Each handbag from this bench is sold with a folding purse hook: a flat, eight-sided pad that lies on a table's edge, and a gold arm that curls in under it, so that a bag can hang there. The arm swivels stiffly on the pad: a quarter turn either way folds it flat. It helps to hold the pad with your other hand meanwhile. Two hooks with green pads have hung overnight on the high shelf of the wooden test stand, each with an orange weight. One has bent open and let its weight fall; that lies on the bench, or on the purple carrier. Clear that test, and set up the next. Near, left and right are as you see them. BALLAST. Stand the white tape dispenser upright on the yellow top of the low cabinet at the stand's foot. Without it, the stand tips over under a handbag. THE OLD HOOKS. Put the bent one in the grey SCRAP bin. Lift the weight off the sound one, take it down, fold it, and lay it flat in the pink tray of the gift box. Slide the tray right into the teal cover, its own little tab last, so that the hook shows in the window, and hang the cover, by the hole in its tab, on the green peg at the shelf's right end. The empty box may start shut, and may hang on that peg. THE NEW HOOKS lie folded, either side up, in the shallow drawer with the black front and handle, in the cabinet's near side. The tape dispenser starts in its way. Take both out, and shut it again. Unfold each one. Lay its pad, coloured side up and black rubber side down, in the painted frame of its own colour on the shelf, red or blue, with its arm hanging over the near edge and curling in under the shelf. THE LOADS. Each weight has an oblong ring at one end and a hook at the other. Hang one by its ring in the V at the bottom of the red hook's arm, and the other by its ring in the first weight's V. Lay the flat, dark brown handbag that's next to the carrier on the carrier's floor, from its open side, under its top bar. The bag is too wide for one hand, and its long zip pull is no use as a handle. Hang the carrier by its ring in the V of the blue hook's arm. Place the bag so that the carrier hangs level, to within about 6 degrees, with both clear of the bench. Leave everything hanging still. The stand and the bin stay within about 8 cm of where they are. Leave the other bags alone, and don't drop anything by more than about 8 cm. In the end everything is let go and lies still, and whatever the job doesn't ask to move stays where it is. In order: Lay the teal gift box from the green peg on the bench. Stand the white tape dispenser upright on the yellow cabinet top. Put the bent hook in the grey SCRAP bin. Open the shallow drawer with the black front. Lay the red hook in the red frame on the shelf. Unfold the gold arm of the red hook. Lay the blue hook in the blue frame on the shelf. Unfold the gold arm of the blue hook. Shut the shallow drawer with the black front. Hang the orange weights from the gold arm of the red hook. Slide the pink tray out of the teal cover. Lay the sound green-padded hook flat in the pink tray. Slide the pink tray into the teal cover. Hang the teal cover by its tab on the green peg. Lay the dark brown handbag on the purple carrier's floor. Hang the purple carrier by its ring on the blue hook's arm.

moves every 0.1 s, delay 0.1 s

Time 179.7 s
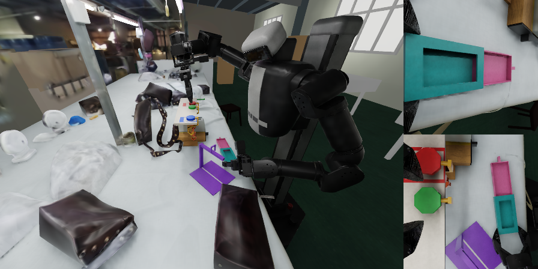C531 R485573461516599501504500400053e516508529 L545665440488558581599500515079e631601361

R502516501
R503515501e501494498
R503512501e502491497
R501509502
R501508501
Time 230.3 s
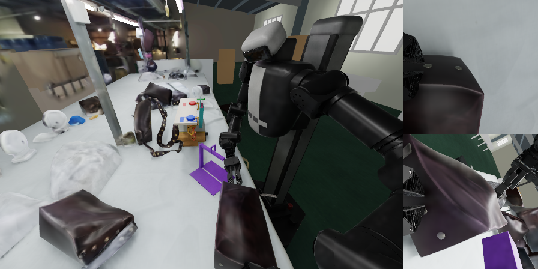C531 R539648371498519402406534509011e567606513 L528643295462578550526457587009e613560310

R498491496 L502501511503501500500
R498491496 L501500511503501500500
R498491496 L502501510503501499500
R498491496 L502501510503501499500
R498491496 L502501510503501500500
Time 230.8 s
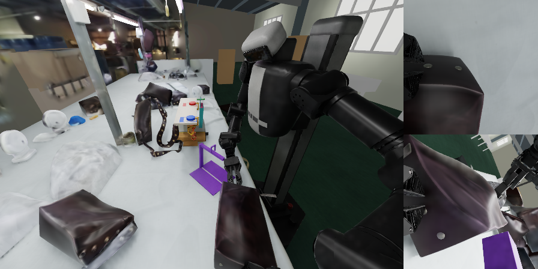C531 R539648371498519402406534509011e567606513 L528643295462578549526458587009e613560310

R498491496 L502501510504501500500
R498491496 L502501510504501500500
R498491496 L502501510503501499500
R498491496 L502501511503501499500
R498491496 L502501511503501500500
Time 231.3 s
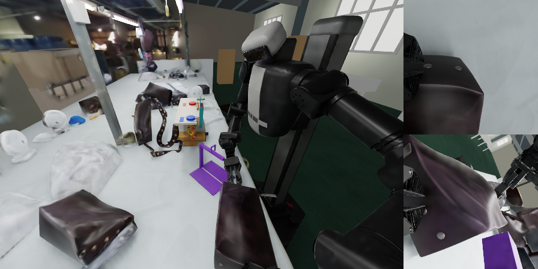C531 R539648371498519402406534509011e567606513 L528643295462578550526457587009e612560310

R498491496 L502501511503501500500
R498491496 L502501511503501500500
R498491496 L501501510503501500500
R498491496 L502501510504501500500
R498491496 L502501510504501499500
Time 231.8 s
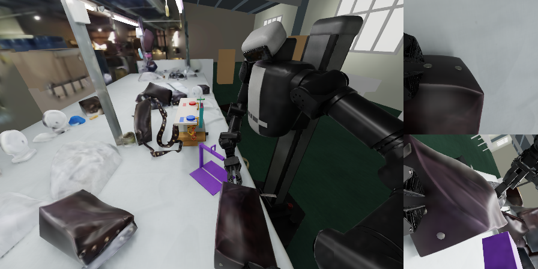C531 R539648371498519402406534509011e567606513 L528643295462578550526458587009e613560310

R498491496 L502501510503501499500
R498491496 L502501511503501500500
R498491496 L502501511503501500500
R498491496 L502501510503501500500
R498491496 L502501510503501500500
